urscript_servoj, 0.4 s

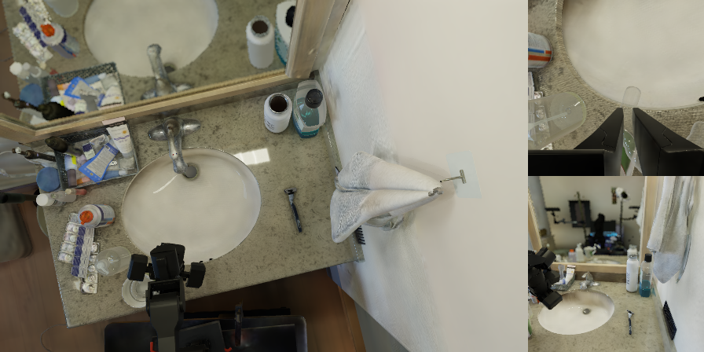R joints -6 75 55 -50 -14 24, 285 14 159, 36 21 -91, -39 -85 -35, 5. Camera 358 -273 1400, 7 -2 -100, -24 -97 0
servoj([-0.0982, 1.3030, 0.9652, -0.8771, -0.2439, 0.4132])
rq_move(241)

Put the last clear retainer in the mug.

servoj([0.2260, 1.2880, 0.9689, -1.0277, -0.3461, 0.4787])
rq_move(255)
